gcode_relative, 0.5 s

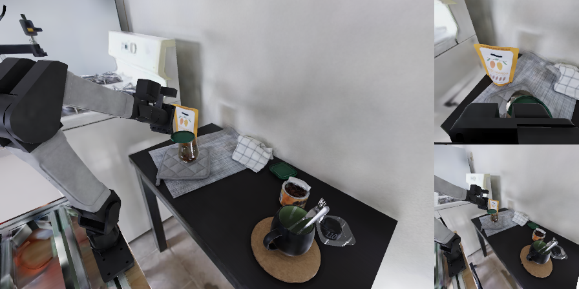R 316 210 160, 71 44 -55, 51 -86 -2, 0. Camera 22 -408 539, 54 64 -55, 77 -64 1

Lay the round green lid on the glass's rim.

G91 G1 X0.0 Y0.8 Z0.3 A0.1 B-0.2 C0.1 S0.0
